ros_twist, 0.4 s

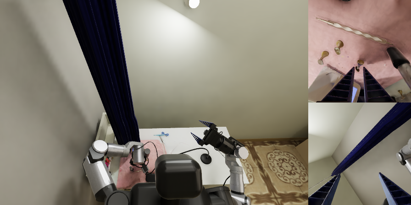R 383 -204 437, 44 81 38, -55 58 -60, 84. L 365 173 22, 16 9 -98, -53 85 0, 20. Camera -96 56 1184, 68 -2 -73, -5 -100 -1

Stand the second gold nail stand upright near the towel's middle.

right_twist: {linear: {x: 0.000, y: 0.000, z: 0.000}, angular: {x: 0.00, y: 0.00, z: 0.00}}
right_gripper: {position: 0.085}
left_twist: {linear: {x: -0.002, y: 0.000, z: -0.013}, angular: {x: 0.00, y: 0.00, z: 0.00}}
left_gripper: {position: 0.021}
